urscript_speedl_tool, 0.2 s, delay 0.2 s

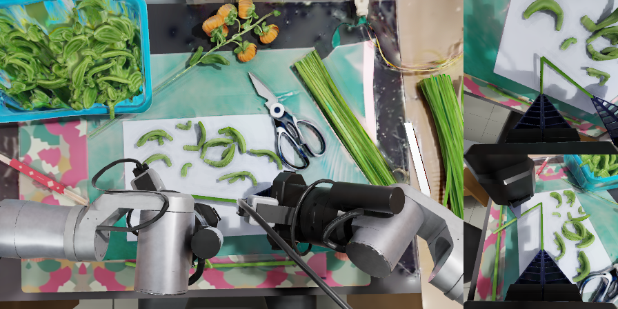R 24 988 -29, -70 70 8, 11 -1 99, 3. L -74 987 -79, 1 100 0, 85 -1 53, 3. Camera 1020, 0 100 5, 100 0 0

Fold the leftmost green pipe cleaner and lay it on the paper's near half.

speedl(in_tool([-0.017, 0.005, 0.018, 0.00, 0.00, 0.00]), a=5) # right
rq_move(255) # right
speedl(in_tool([0.006, 0.057, 0.025, 0.00, 0.00, -0.72]), a=5) # left
rq_move(255) # left
